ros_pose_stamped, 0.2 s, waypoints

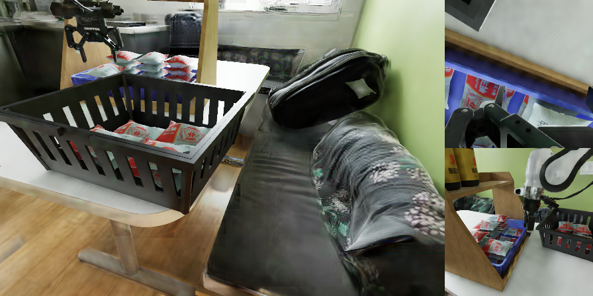R 584 264 168, 8 13 -99, -81 59 1, 87. Camera 248 -528 323, 67 54 -51, 65 -76 4
pose: {position: {x: 0.5838, y: 0.2642, z: 0.1679}, orientation: {x: -0.450, y: 0.890, z: 0.040, w: 0.066}}
gripper: {position: 0.0873}

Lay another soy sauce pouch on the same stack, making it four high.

pose: {position: {x: 0.5294, y: 0.1801, z: 0.1790}, orientation: {x: -0.551, y: 0.830, z: 0.048, w: 0.070}}
gripper: {position: 0.0875}
